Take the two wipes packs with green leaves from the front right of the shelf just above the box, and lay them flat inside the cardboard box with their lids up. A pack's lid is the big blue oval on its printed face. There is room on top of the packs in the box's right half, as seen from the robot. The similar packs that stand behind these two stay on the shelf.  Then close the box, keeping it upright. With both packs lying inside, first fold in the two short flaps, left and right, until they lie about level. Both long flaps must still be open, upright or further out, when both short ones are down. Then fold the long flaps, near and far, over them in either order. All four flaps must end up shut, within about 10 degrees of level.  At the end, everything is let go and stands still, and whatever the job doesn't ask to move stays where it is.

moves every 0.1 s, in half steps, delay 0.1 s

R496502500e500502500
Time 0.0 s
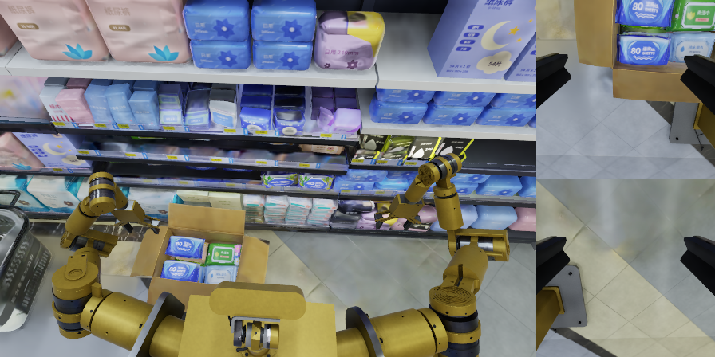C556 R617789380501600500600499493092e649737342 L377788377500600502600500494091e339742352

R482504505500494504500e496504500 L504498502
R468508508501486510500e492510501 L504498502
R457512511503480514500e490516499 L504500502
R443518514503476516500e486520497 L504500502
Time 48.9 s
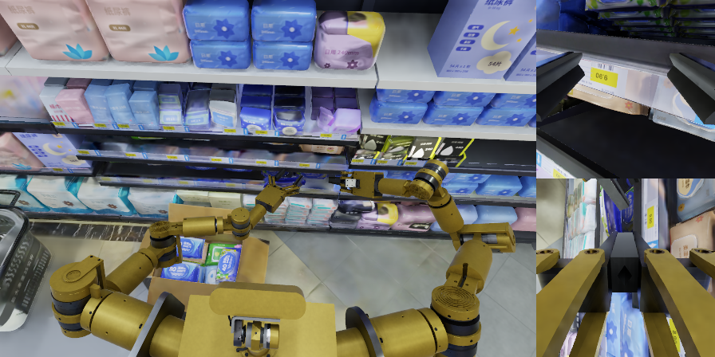C556 R558754415454569555505440580000e650731344 L523781444552525582415526546073e409747357

L482528505461476452500e503518484
L480530505463476452500e503518486
L482532501463478456500e501518486
L480532501465476458500e501518486
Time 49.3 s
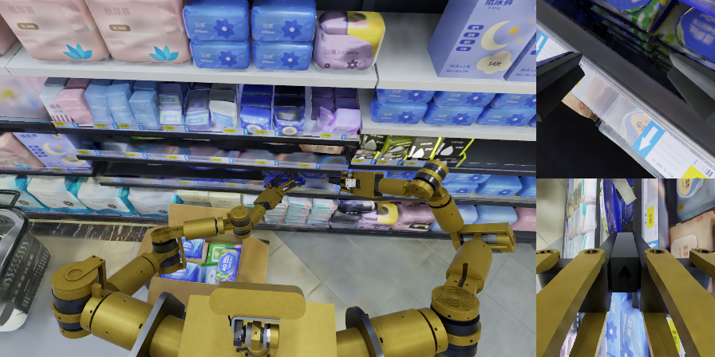C556 R558754415454569555505440580000e650731344 L519787445547531583425564518073e409750354

L480532501467476458500e503516486
L484534499467478460500e503516486
L482534499470478464500e503514486
L484534497472478466500e503514486
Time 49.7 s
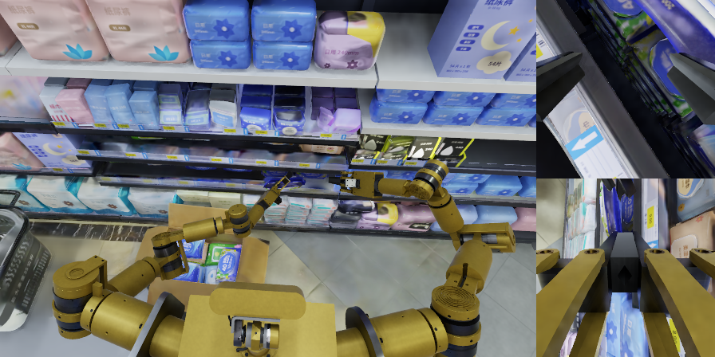C556 R558754415454569555505440580000e650731344 L515793446543537583444583492073e410753352

L484532497474478468500e503512488
L484532495476480469500e501512488
L486530495478482471500e501512488
L486530495478482475500e501510490
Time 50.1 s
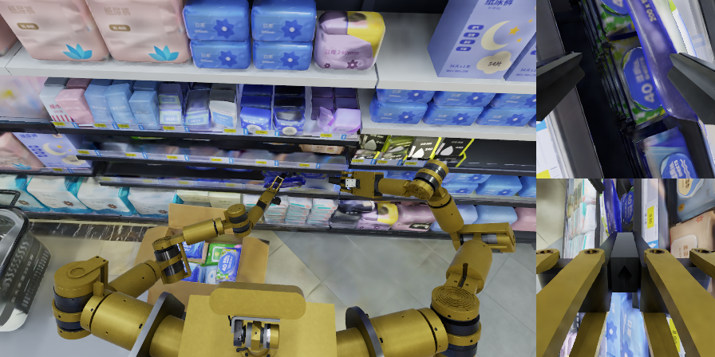C556 R558754415454569555505440580000e650731344 L512799445539542582469590469073e410756349

L488526495481484477500e503508490
L492522495485486479500e503508492
L492520495487486483500e503506492
L494516494489488487500e504504494
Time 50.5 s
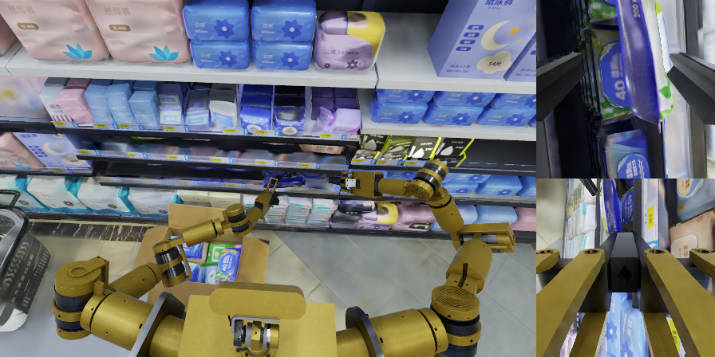C556 R558754415454569555505440580000e650731344 L509805444537547580489588453073e410757347

L496512496491492491500e502504496
L496510498494494492500e500504496
L498504498496496494500e500502498
Le498502500
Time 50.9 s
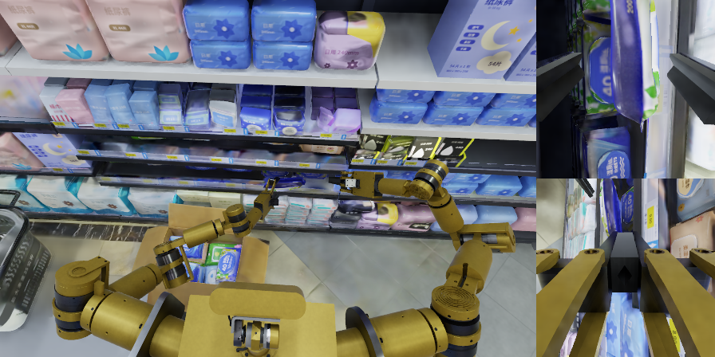C556 R558754415454569555505440580000e650731344 L508807443535549580496586449073e411758347

hold
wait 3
L504510506
L507520512502502500500
L507518516
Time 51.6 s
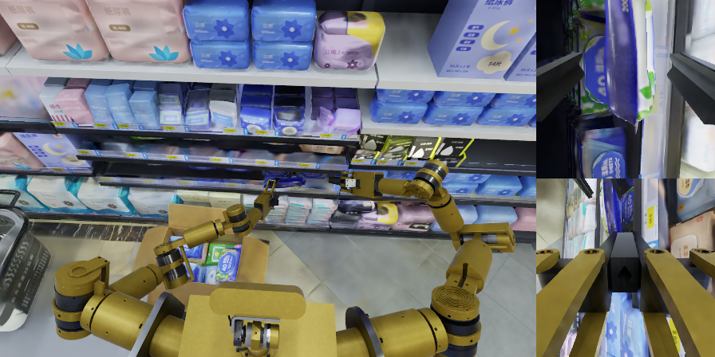C556 R558754415454569555505440580000e650731344 L509809444536549579497586449073e412758346

L507516518e525508478
L509514517492498501500e531500484
L512520507482498499500
L513506513486500499493
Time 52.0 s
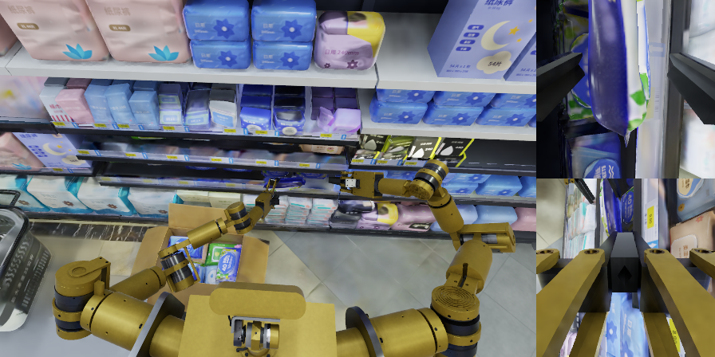C556 R558754415454569555505440580000e650731344 L510814447535554577496583444073e416758344

L507502518490500499493
L507504510492500499494
L506502506494498498500
L504500504496500500460
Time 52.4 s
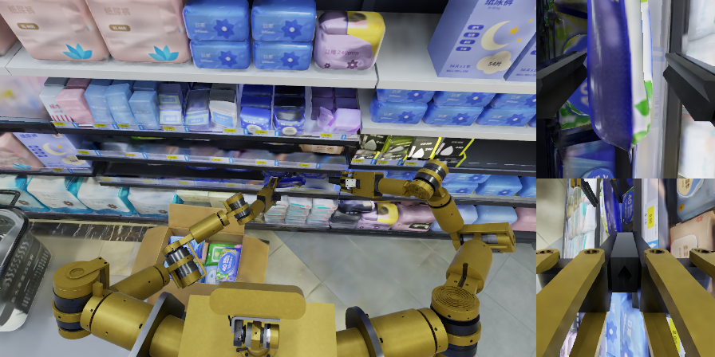C556 R558754415454569555505440580000e650731344 L511815450535558573496579439067e420755345

L504498502498500500460
L502498500500500498460
L502498500500500500462
L498502500500500500467
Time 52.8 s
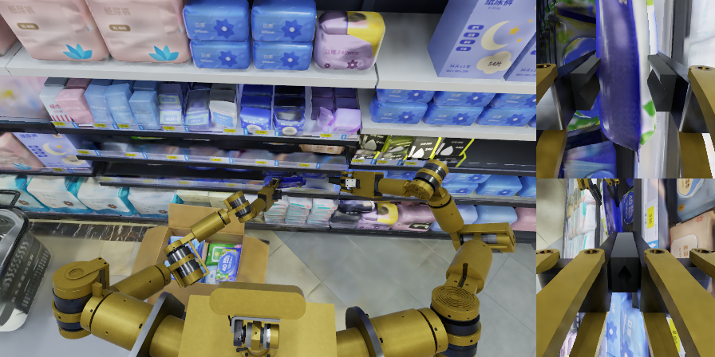C556 R558754415454569555505440580000e650731344 L512814450536558573496579439034e421754345

L500500500500500500467
L498502500500500500467
L499480482
L498462464
L499452456e502534462
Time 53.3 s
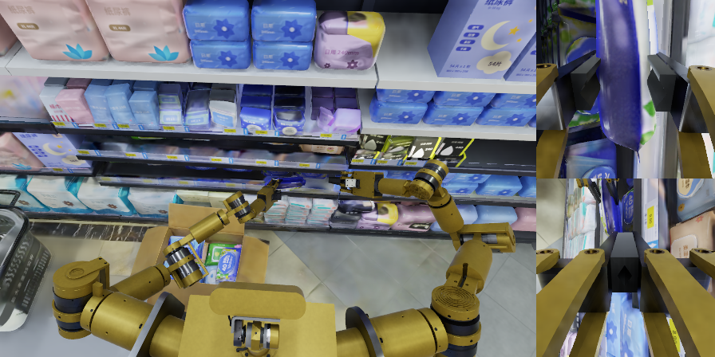C556 R558754415454569555505440580000e650731344 L511810446535559573496579438034e420757343

L499450454e507532457
L502446440
L502438436
L498430436
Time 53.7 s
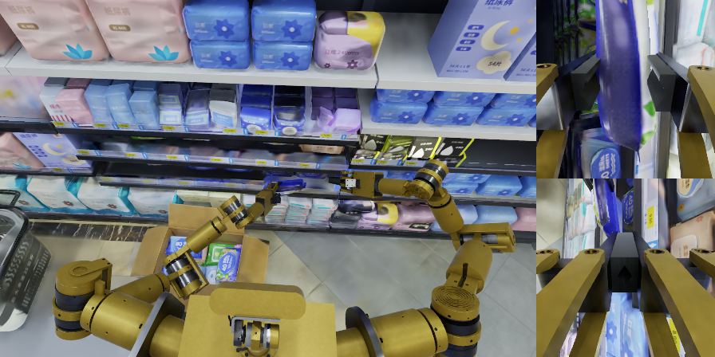C556 R558754415454569555505440580000e650731344 L510800435535559573496578438034e420762337

L494426436
L477426445
L459426456
L473456480
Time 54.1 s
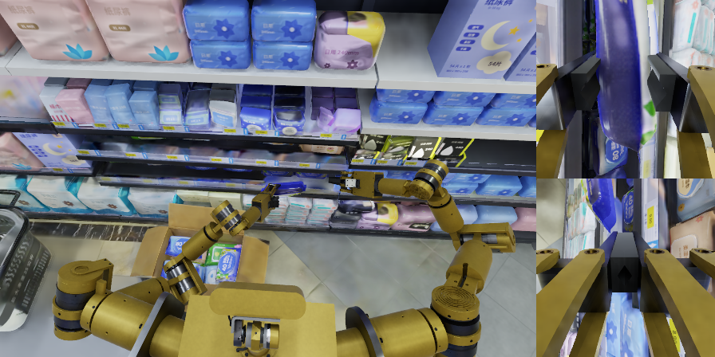C556 R558754415454569555505440580000e650731344 L505784423536559572496578438033e420764333

L494486496e503504492
Le505502492
hold
hold
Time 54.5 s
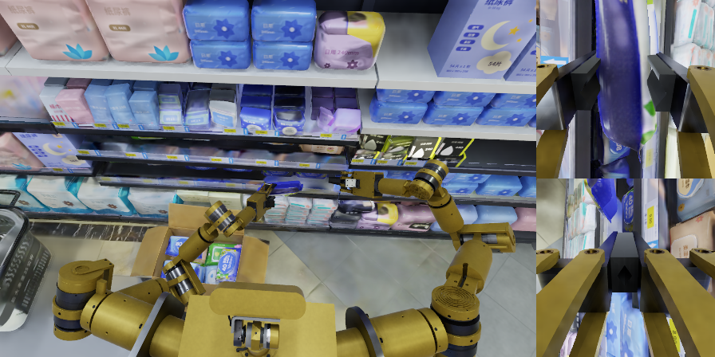C556 R558754415454569555505440580000e650731344 L503783423535559573496579438033e419765332

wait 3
L500504500502502502490e500504494
L500514498506506504490e493518478
L500530494512512507490e481534455
L495544486519518511490e470548432
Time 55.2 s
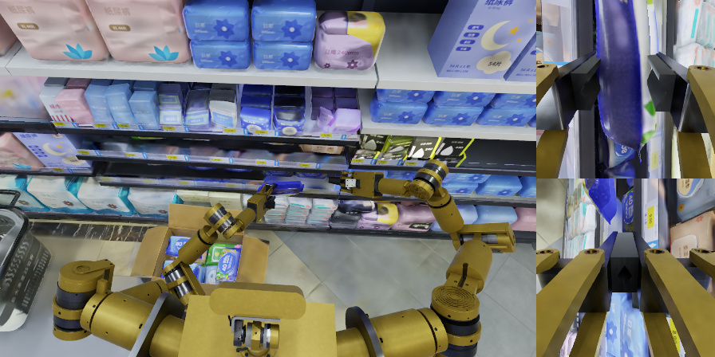C556 R558754415454569555505440580000e650731344 L505784423538555574490582444033e417769327

L487552479525520514490e460556412
L474556470529520520490e453554397
L465558460530520524490e451548385
L457554453532520526490e448538381
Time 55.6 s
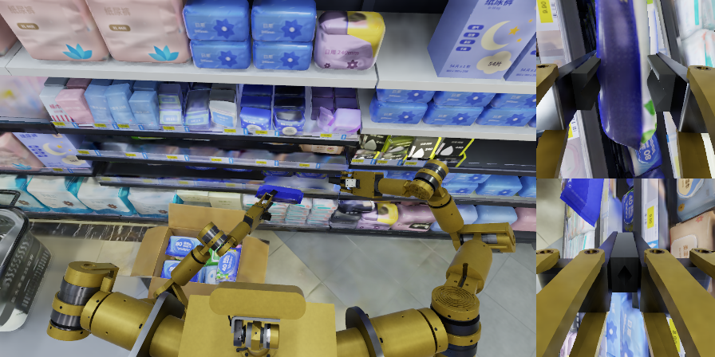C556 R558754415454569555505440580000e650731344 L502791419543544579473590465033e411777311

L453546447532518526490e446526381
L450540445528514526490e451516391
L457532449524510525490e460506406
L467522458519508519490e469500428
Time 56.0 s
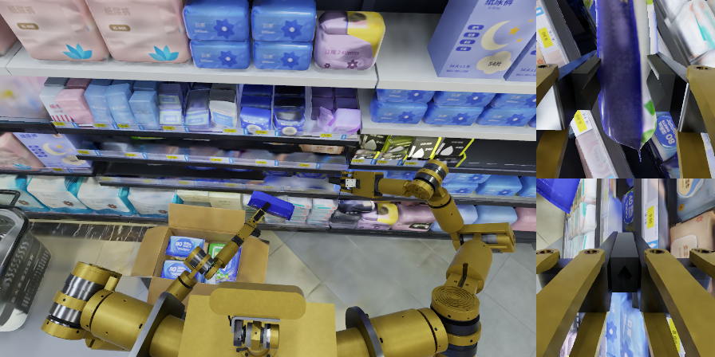C556 R558754415454569555505440580000e650731344 L494797410546533582452587492033e401782290

L480514471511506511490e481498455
L491510487e491498483
L498504496
hold
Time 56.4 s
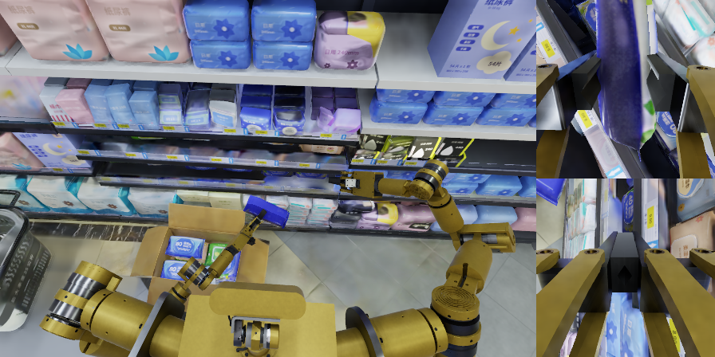C556 R558754415454569555505440580000e650731344 L490800405546531583446584499033e397782281

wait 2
L500500500502500502490e498500500
L498500502506504508490e492502504
L498500504513508513490e485504509
L497500508519510521490e477506513
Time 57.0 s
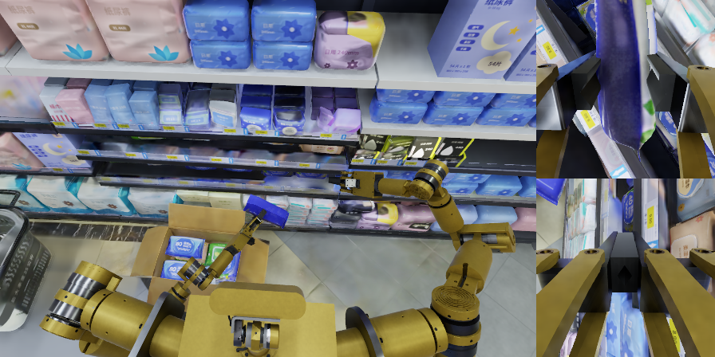C556 R558754415454569555505440580000e650731344 L490800405547529583442581504033e395782282

L497500508526514528490e471506518
L497498508532518532490e463506520
L495504508536522538490e455506523
L494508506539524544490e450506527
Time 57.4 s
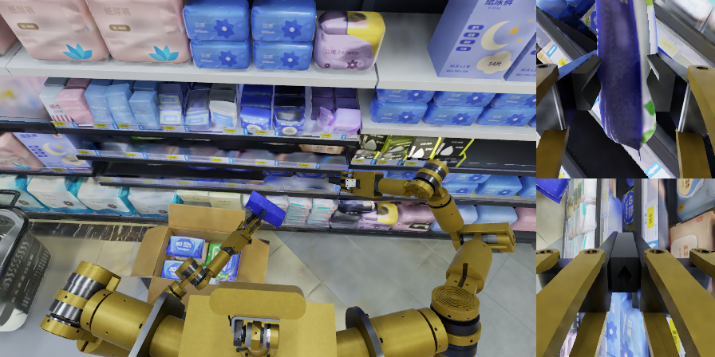C556 R558754415454569555505440580000e650731344 L490799407553522582427561531033e388784285

L492510502543524545490e444504532
L494514496547526549490e440502532
L492522493551528553490e436498534
L487528489552530555490e432494534
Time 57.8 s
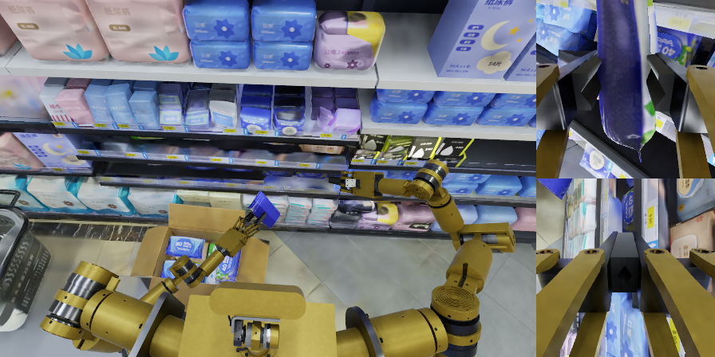C556 R558754415454569555505440580000e650731344 L489801406562514577422517560033e376784292

L483536481554532557490e428490535
L477542477554534555490e428486535
L470552474556534557490e428482535
L460558472556534555490e430478532
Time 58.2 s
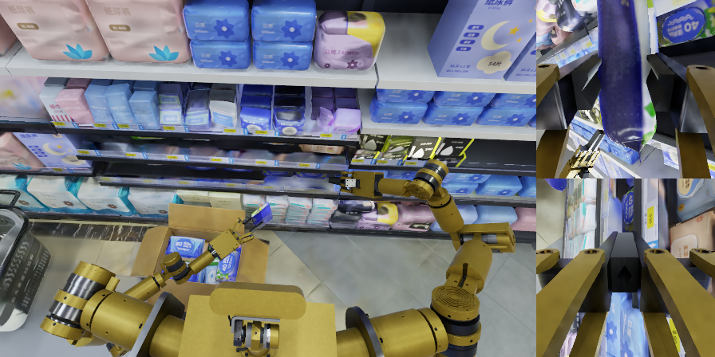C556 R558754415454569555505440580000e650731344 L486808402573513567440467572033e364782298

L458562465556536555490e430474532
L448566463553536553490e430470534
L436568466549536547490e432466532
L431570462547536545490e436466528
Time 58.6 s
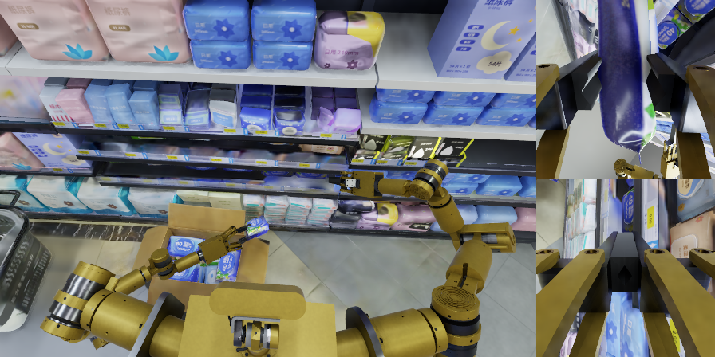C556 R558754415454569555505440580000e650731344 L478820393584519551481422560033e350777304

L426568465545536543490e440464526
L422564463543536539490e445462523
L418560467538532536490e449462519
L418556469532530532490e453464517
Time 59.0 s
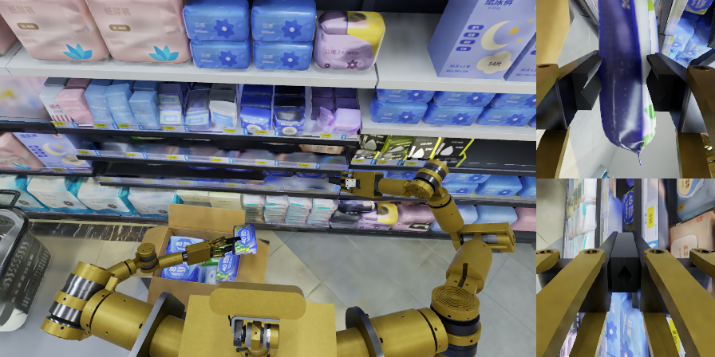C556 R558754415454569555505440580000e650731344 L463833384589530536519407530033e339770309

L422550471528528528490e459466515
L426542475526526524490e465468512
L434534478521522521490e471472510
L447526483515518517490e476478507
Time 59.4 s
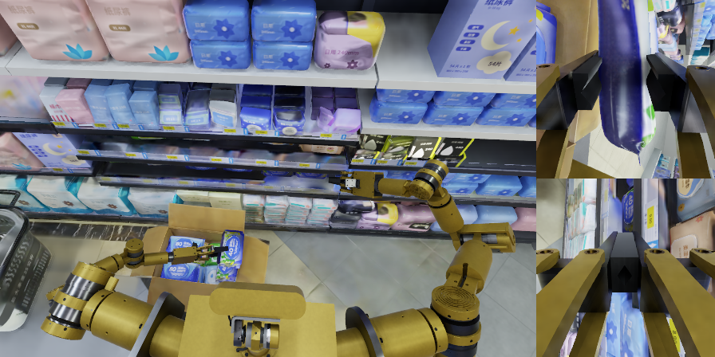C556 R558754415454569555505440580000e650731344 L447842378588541524542409502032e331763312

L461520486511512511490e484484505
L476512494506506506490e490490503
L488506497e496496500
L496502498
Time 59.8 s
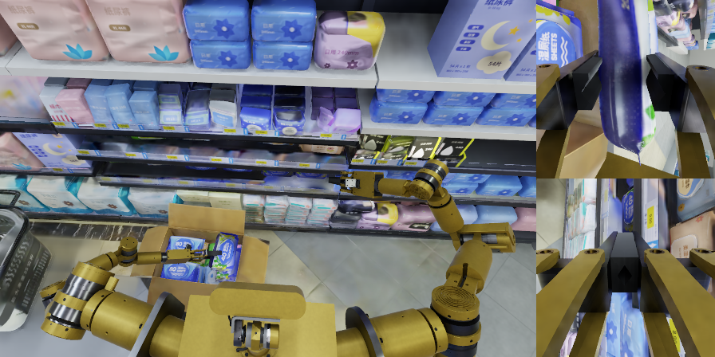C556 R558754415454569555505440580000e650731344 L442845376587545521546412495032e328760313

hold
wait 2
L500514500
L500526500500502502490
L502528500
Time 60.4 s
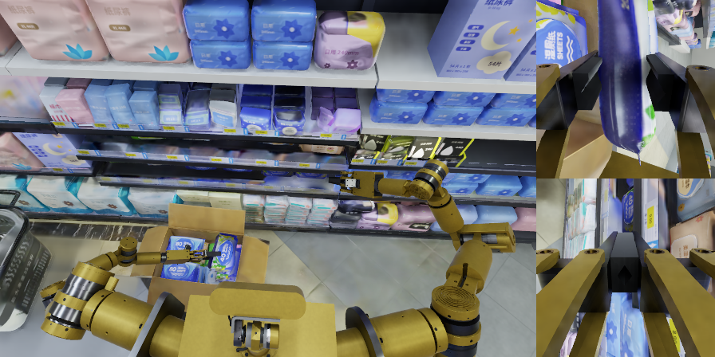C556 R558754415454569555505440580000e650731344 L440848375587546520548412495032e329761313

L502520500
L502520500
L502526502
L502528502
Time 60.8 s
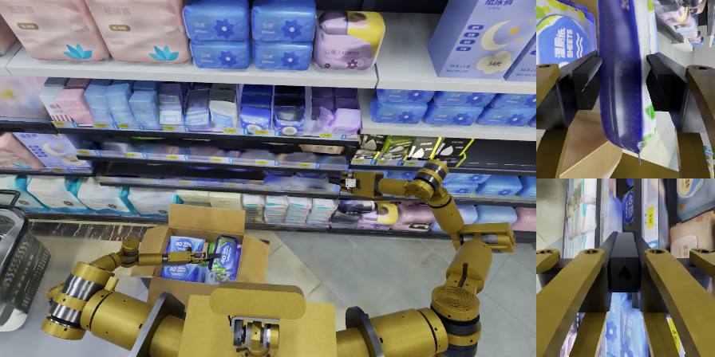C556 R558754415454569555505440580000e650731344 L441852375587546520548412495032e332764313

L504526500
L502520500
L502520500
L502526502
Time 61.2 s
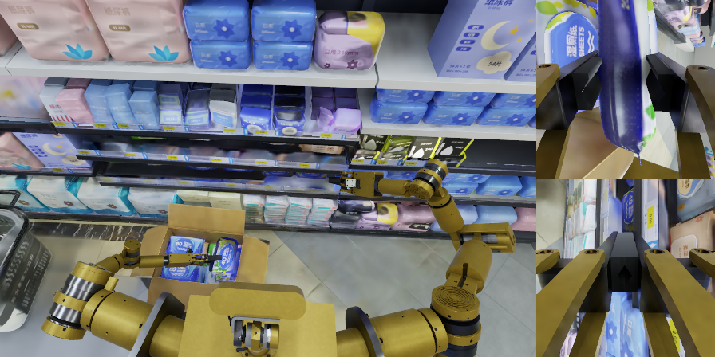C556 R558754415454569555505440580000e650731344 L440857375587546520548412495032e336767313

L502528502
L504516502
L504516502
L502524500
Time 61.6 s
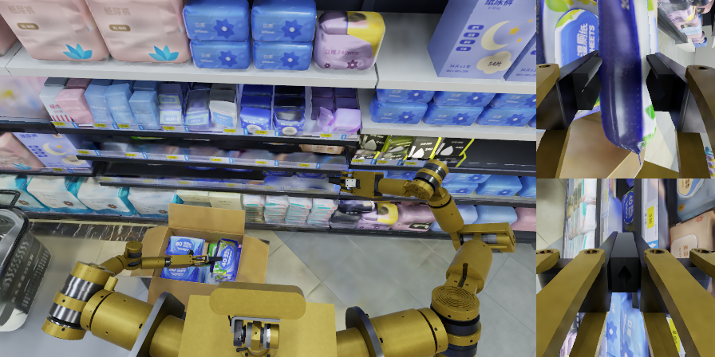C556 R558754415454569555505440580000e650731344 L440862375587546520548412494032e340769314

L502516500
L502512502
L500514500
L510506501500500504525
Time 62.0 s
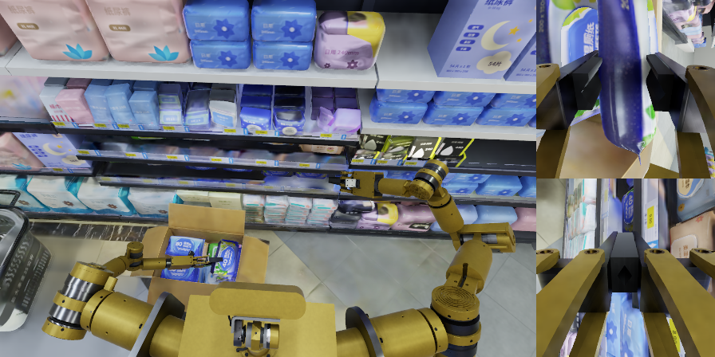C556 R558754415454569555505440580000e650731344 L441865376587545520547412495032e343771315

L518496501501500508525
L512498497503502512532
L502506496503502514516
L490508499503502514515
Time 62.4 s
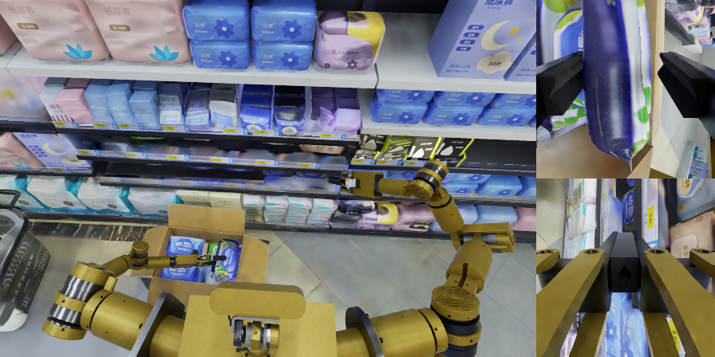C556 R558754415454569555505440580000e650731344 L444865377584550521552415495061e341769316

L482508501503502514510
L478508503503502514513
L476508504503500512509
L474502504500500506506
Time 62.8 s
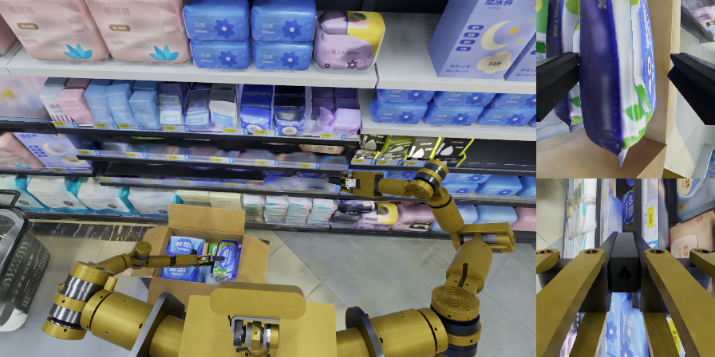C556 R558754415454569555505440580000e650731344 L440867377578559522561421494078e335765318

L476498502
L474468504
L474440504
L474412504502502502466
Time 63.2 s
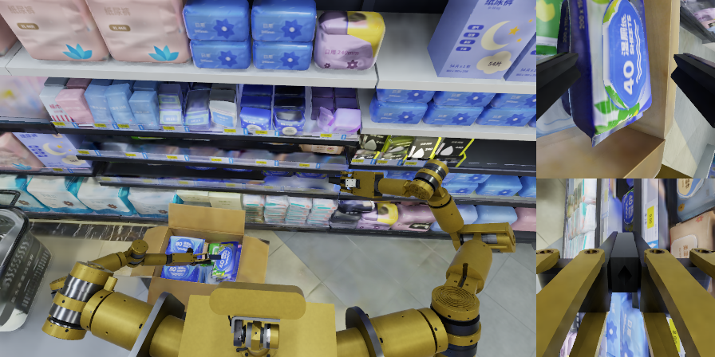C556 R558754415454569555505440580000e650731344 L436862378578559521561421494079e331760319

L478394503502502502466
L478386503504502502460
L480388503502502502460
L484434505502502502463
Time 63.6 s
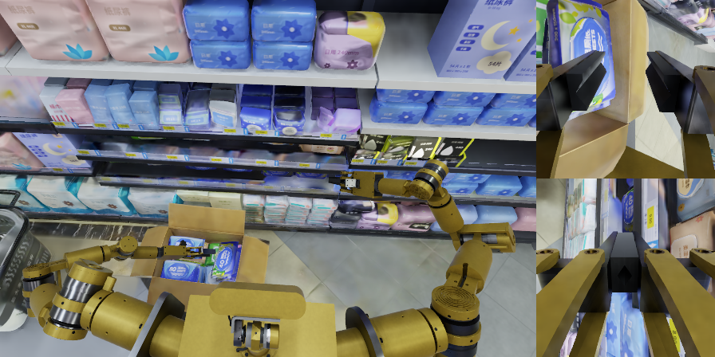C556 R558754415454569555505440580000e650731344 L434841377578559521561421495030e319744323

L489480509504502502478
hold
hold
hold
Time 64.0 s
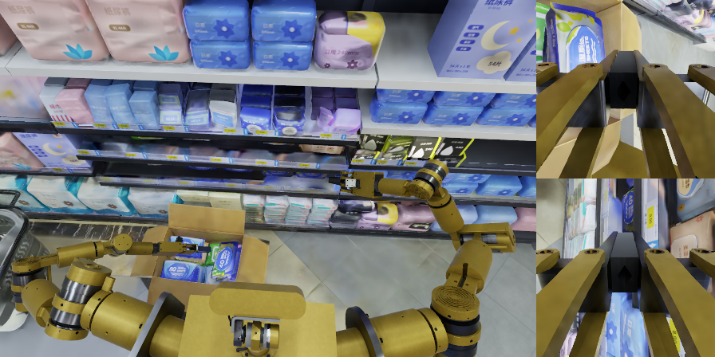C556 R558754415454569555505440580000e650731344 L432835378578559521562422493000e316737325

hold
L500500502e500498502
L502500502502500500500e500502498
L500500506506502500500e501510490
L498502504508504498500e501518482
L496504506510502497500e500524474
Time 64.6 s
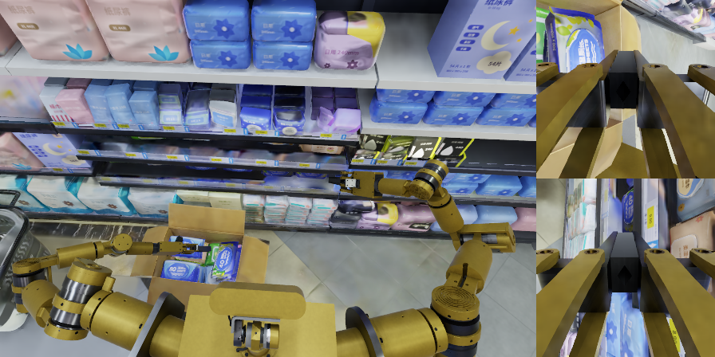C556 R558754415454569555505440580000e650731344 L431835379578558522561422488000e316739323

L490506507510500497500e500528464
L482510505512500497500e501530456
L472514506512498497500e501532448
L460518505510494497500e500532438
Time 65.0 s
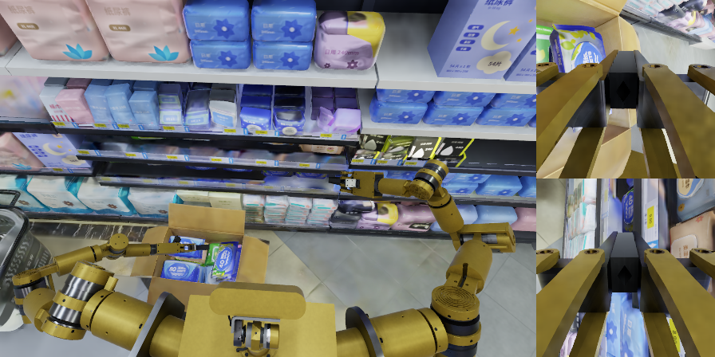C556 R558754415454569555505440580000e650731344 L429836381579555526560422481000e316744316

L444524502512492497500e500530430
L426530495512490499500e499526422
L407536490508486503500e499520414
L391540481508482505500e500512406
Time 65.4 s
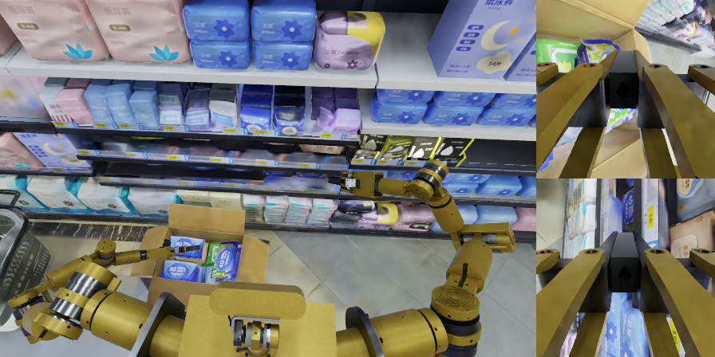C556 R558754415454569555505440580000e650731344 L413841382577551537561425476000e316750299

L376542470510480507500e502506404
L361546459509480509500e502498402
L350546447505480512500e504492404
L346542438505478516500e506484405
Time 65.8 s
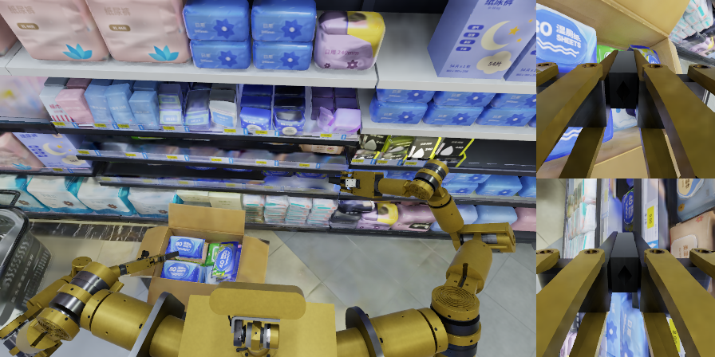C556 R558754415454569555505440580000e650731344 L385848376568553551569432477000e316750280

L345534428505478518500e506476407
L351528421503480518500e507472417
L363522420501482518500e509472427
L379514425501484516500e508472437
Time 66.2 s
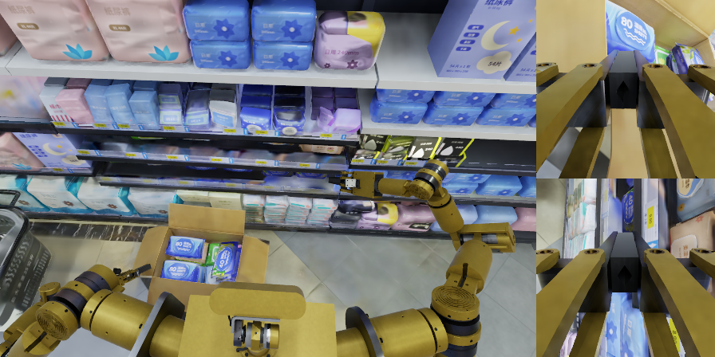C556 R558754415454569555505440580000e650731344 L355853361553558561580443484000e317745264

L402508434501488514500e507476451
L427506449501492512500e506480464
L456502469501494508500e505488478
L483502487e501494490
